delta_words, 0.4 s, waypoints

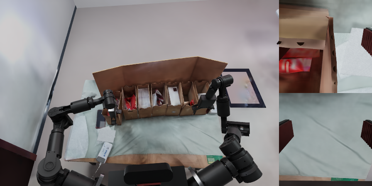R 425 1143 563, 2 100 -3, 100 -2 4, 86. L -213 1184 540, -1 100 -1, 1 -1 -100, 86. Camera 1300, -2 84 55, 100 3 0

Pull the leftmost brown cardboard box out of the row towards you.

R right 0 tipaway 0 close 39 L right 1 close 40
